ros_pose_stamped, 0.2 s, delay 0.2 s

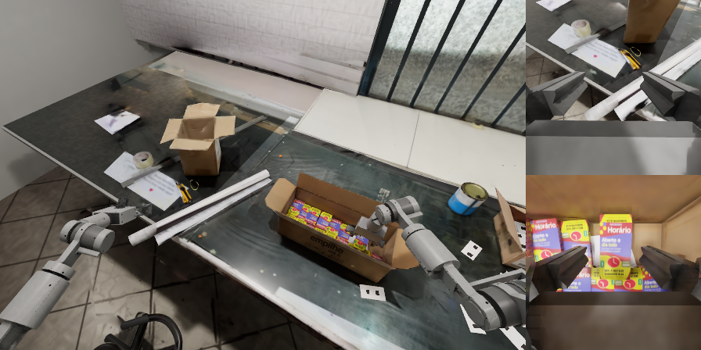R 635 -410 63, 29 -17 -94, -51 -86 0, 73. L 688 489 212, 73 1 -68, 1 -100 0, 74. Base. Camera 106 2 1007, 69 0 -73, 1 -100 0
right_pose: {position: {x: 0.6353, y: -0.4101, z: 0.0633}, orientation: {x: 0.951, y: -0.258, z: 0.164, w: 0.043}}
right_gripper: {position: 0.0726}
left_pose: {position: {x: 0.6878, y: 0.4889, z: 0.2120}, orientation: {x: -0.917, y: -0.003, z: -0.400, w: 0.002}}
left_gripper: {position: 0.0740}
base: {forward: 0.0000, left: 0.0000, turn_left: 0.000}

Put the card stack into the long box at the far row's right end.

right_pose: {position: {x: 0.6359, y: -0.4085, z: 0.0744}, orientation: {x: 0.951, y: -0.259, z: 0.164, w: 0.043}}
right_gripper: {position: 0.0740}
left_pose: {position: {x: 0.6877, y: 0.4891, z: 0.2120}, orientation: {x: -0.917, y: -0.003, z: -0.400, w: 0.002}}
